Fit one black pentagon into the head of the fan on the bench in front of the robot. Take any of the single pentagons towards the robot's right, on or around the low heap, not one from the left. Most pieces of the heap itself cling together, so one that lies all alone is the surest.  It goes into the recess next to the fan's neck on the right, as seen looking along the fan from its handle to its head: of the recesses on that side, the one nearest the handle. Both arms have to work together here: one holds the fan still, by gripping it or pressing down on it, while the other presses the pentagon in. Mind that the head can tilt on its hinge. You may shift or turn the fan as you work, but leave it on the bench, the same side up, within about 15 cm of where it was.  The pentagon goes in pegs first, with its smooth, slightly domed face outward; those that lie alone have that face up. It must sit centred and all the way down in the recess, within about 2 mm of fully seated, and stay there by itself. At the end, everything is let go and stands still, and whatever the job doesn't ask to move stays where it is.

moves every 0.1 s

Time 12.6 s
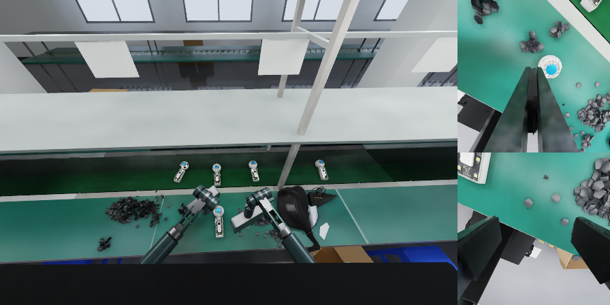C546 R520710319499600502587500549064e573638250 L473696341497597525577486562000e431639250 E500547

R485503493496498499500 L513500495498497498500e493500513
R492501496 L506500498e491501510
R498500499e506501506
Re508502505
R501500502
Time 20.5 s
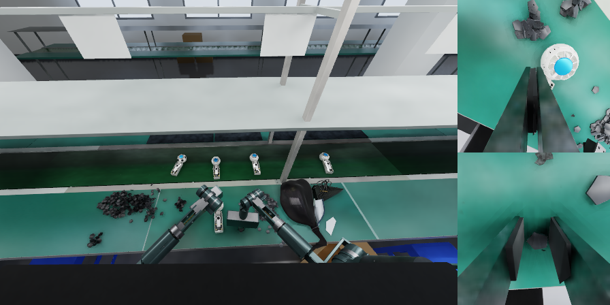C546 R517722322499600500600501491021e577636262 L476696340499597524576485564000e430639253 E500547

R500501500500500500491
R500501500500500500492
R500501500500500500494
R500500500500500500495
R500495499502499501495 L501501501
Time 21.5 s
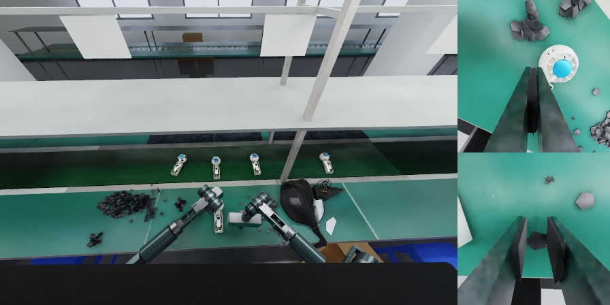C546 R516713323492598517600509499017e587640255 L477698342498597524576486564000e425639259 E500547

R496491502511496504500 L504503504e489498518
R495494502510496504500 L504502504e484497523
R495497502510496504500 L503502505
R494497503510496504500 L503503504
R494498502510496504500 L504503503499501501500e492496517
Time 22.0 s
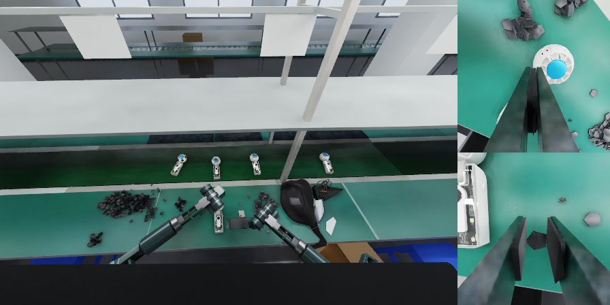C546 R513710325483593534598515508017e595642250 L479699343498597524576486564000e422638264 E500547

R493498503511496504500 L504502504e489495520
R494499502510495504500 L502501507
R493499502510495504500 L503502505
R493498503510496504500 L504502503
R492498503510496504500 L504503503e495496511
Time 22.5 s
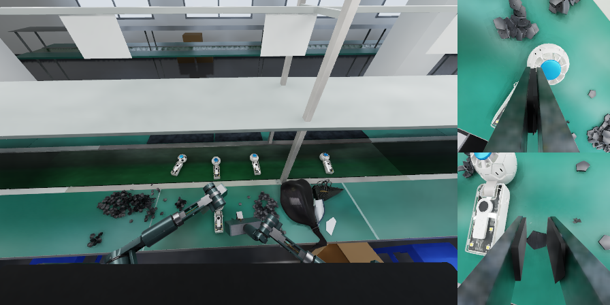C546 R508708328471580552595521522017e602642244 L482700345498597523576487563000e420636271 E500547

R493498504510496504500 L504503504e494496513
R493499503510496504500 L503502505
R492498503510496504500e503501487 L503502504
R492498502510496504500 L504503503
R493499503510496504500 L504503504
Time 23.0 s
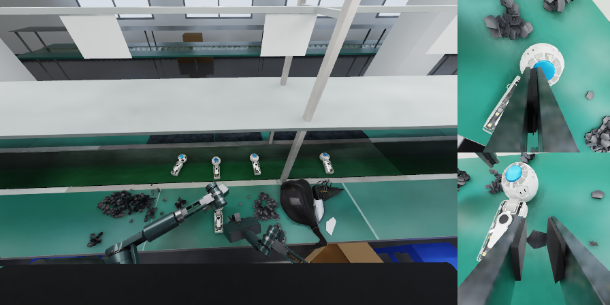C546 R503706330460567563591523533017e604642239 L483701347498597523576487563000e420634274 E500547

R493498504510496504500 L503504503e498497508
R493499503510496504500 L502505503e497497508
R492499503510496505500 L502504503
R493502503510496504500 L500505502
R493502504510496504500 L500505502
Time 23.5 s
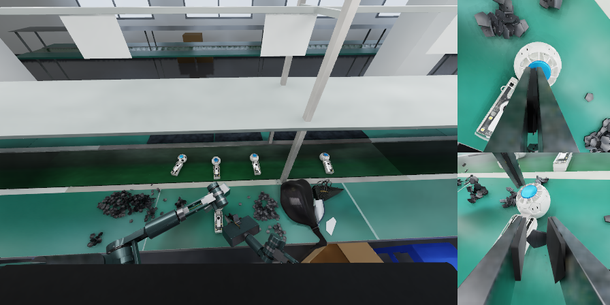C546 R499705332449547572586521547017e601642232 L485704348498597523577487563000e420633277 E500547

R492506506510496505500 L500506502
R492508508510497505500 L500506502
R494509508508498504500 L500505501
R495508508506498504500 L500504501
R497507506504499502500 L500503501
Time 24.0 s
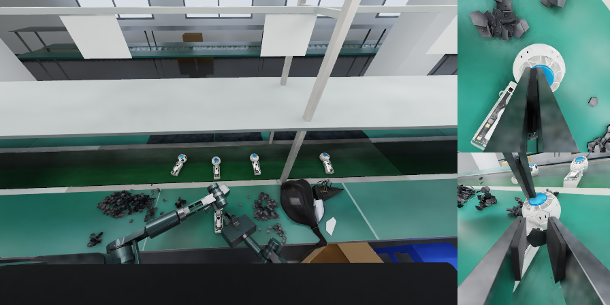C546 R495708336441531575581519556018e584641224 L484706349498597523577487563000e420633277 E500547

R499506505503500501500 L500502501
R499502503
hold
hold
hold
L501502501
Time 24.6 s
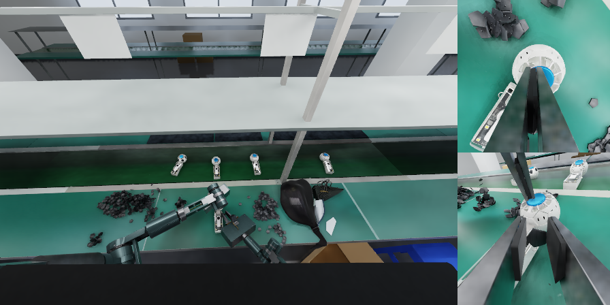C546 R495709337441529575580518556018e579640224 L484707349498597523576487563000e420633277 E500547

L502504502
L502506502
L502505502
L501504501
L500503500
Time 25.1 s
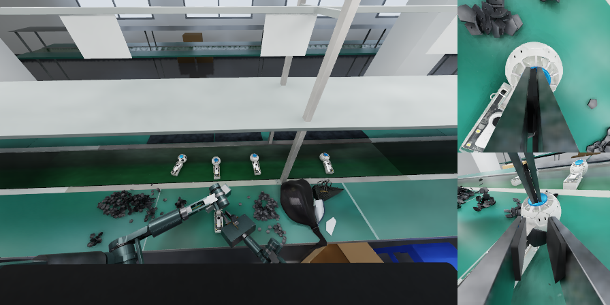C546 R495709337441529575580518556018e579640224 L486709350498597523576486563000e422632278 E500547

L500503500
L500503500
L499503500
L499502500
L499501499
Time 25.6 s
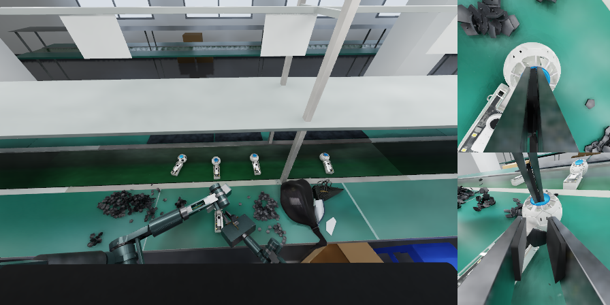C546 R495709337441529575580518556018e579640224 L487708351499597524577486563000e422632278 E500547

L498501497
L497502497
L498503497
L499502498
L499502499
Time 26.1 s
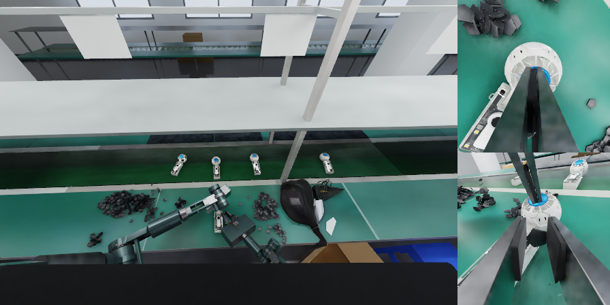C546 R495709337441529575580518556018e579640224 L486709350499597524576485563000e421632278 E500547

L499502499
L499502499
L499502499
L499502499
L499502499
L499502499
L499502499
L499502499
L499502499
L499502499
R499501503499500502500 L499502499
R499502506499501504500 L499501499
R498503510499502505500 L499501499
R497502515498503507500 L499502499
R496502513499502504500 L499502499
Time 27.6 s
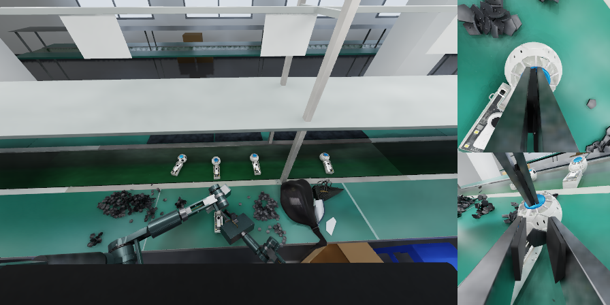C546 R493711341440526576580527554018e576640229 L486709350499597524576485563000e421632278 E500547

R495503510499501501500
R496502507e501501511
R497501505e503502509
R498501502
hold
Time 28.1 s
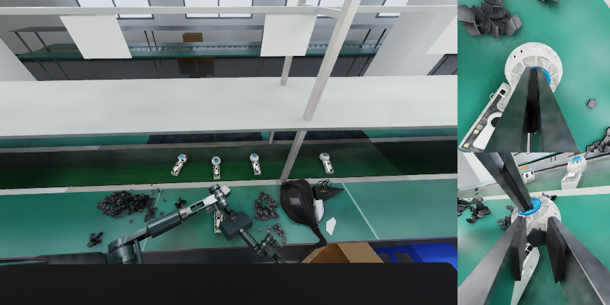C546 R492711344441526576580528553018e574640233 L486709350499597524576485563000e421632278 E500547

hold
hold
L499502499
L499502499
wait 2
R499500501 L499501499
R498500503
R497500504 L499502499
R497501503 L499502499
L499502499
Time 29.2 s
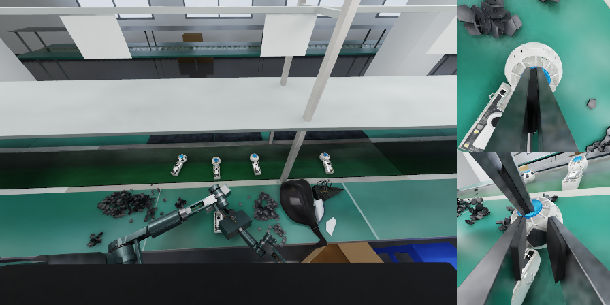C546 R491711345441526576580528553018e573640234 L486709350499597524576485563000e421632278 E500547

L499503499
L499502499
hold
L499502499
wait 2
L500501499
hold
R499500501 L499501499
R498501502 L499502499
R499501503 L499502499
R499500502 L499502499
R499501502 L499502499
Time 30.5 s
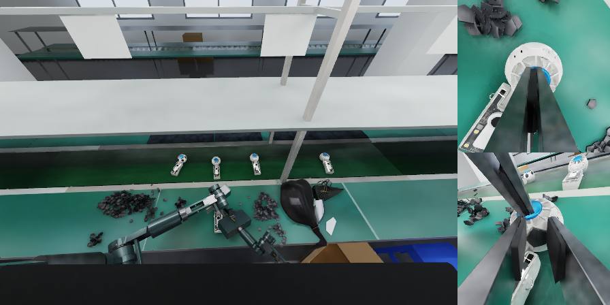C546 R490711346441526576580528553018e573639235 L486709350499597524576485563000e421632278 E500547

R498501503
R498501504 L499502499
R499501502 L499502499
R500500499 L500501499
R501500498
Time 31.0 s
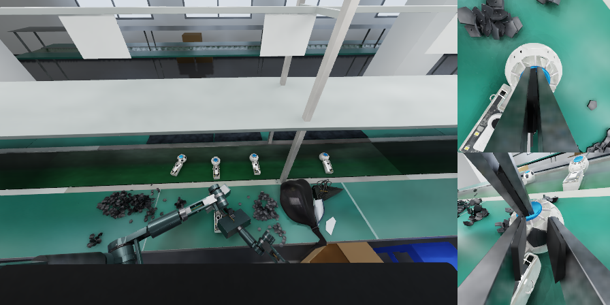C546 R490711347441525576580528553018e572639236 L485709350498597524576486563000e421632278 E500547

L499501499
L499501499
L500502499
R499500501 L499503499
L499502499
R500500500
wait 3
L499501499
hold
hold
L499502499
L499502499
hold
L499502499
L500502499
R500500500500500500514
R500500500500500500512 L499501499
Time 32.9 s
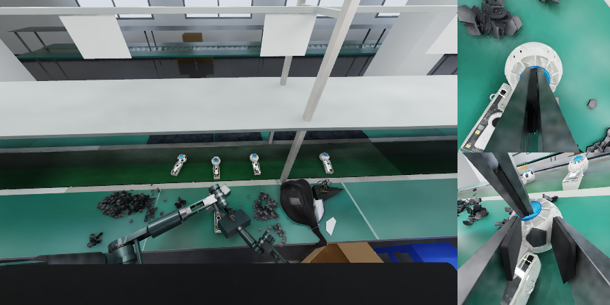C546 R490711347441526576580528553028e572639236 L486709350498597524576486563000e421632278 E500547

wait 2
L499502499
L499502499
L499502499
hold
R501499498
R503499496 L499501499
R505498493
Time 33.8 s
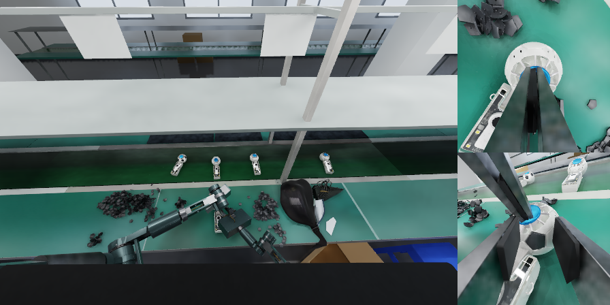C546 R491710346441525577580528553030e574640234 L486709350499597524576486563000e421632278 E500547

R506496491 L499502499
R509494486 L499502499
R512492483e525505481 L499502499
R512492485e524504484
R511495486 L499502499
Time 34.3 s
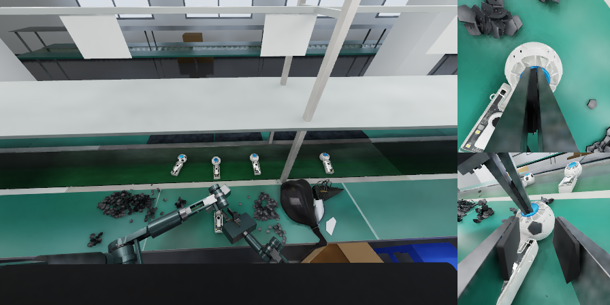C546 R496707340441526577580527553030e582641227 L486709350499597524576485563000e421632278 E500547

R507497490 L499502499
R505498493
R503500496 L499501499
hold
hold
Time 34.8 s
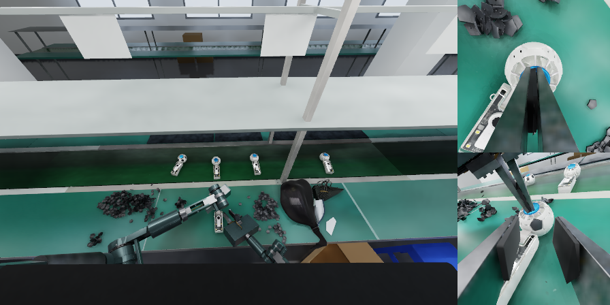C546 R498706337441526577580527553030e586641223 L486709350499597524576485563000e421633278 E500547

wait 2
L499502499
L499502499
hold
L499490496500500500540
L499478493500500500540
L494476493500500500522
L490477494
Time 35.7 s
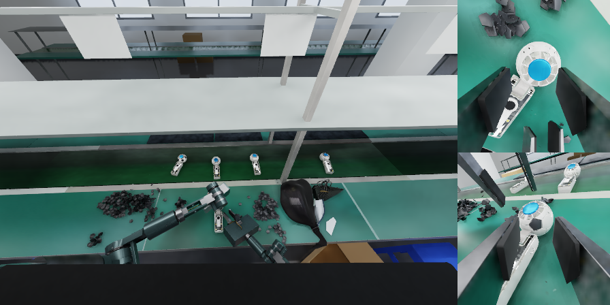C546 R498706337441526577580527553030e586641223 L484702347498597524576486564041e419634276 E500547

L488478495
L485479495
L491489498
L498498500
hold
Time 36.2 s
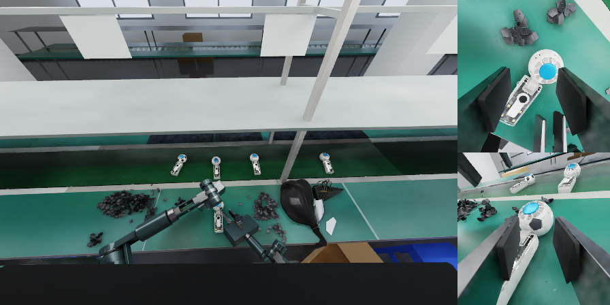C546 R498706337441526577580527553030e586641223 L479694346498597524576486564041e415635275 E500547

hold
hold
hold
hold
hold
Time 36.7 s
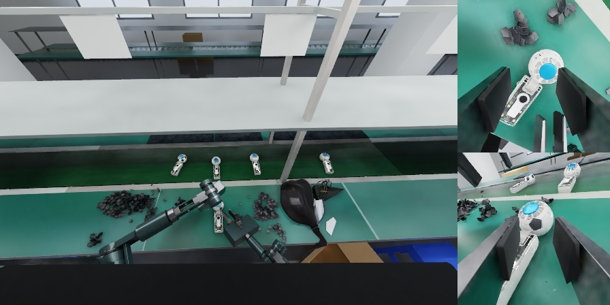C546 R498706337441526577580527553030e586641223 L479694346498597524576486563041e415635275 E500547

hold
hold
hold
hold
hold
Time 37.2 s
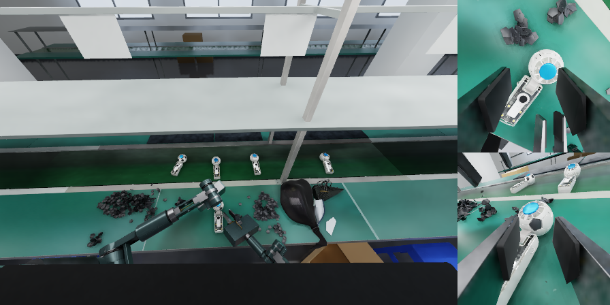C546 R498706337441526577580527553030e586641223 L479694346498597524576486563041e415635275 E500547

done
